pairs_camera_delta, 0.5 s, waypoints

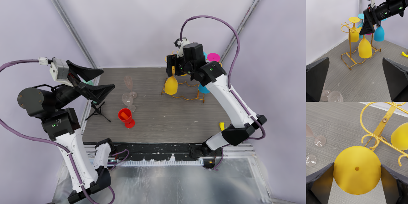R 113 -182 656, -33 -45 83, 93 -29 22, 75. L -180 -87 452, 78 -60 18, 61 68 -41, 86. Camera 855, -3 -49 -87

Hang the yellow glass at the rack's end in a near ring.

R: position x=+65 y=+8 z=+0 rotation rx=-0.1 ry=+1.5 rz=+2.1 grip=-41 | L: grip=+1
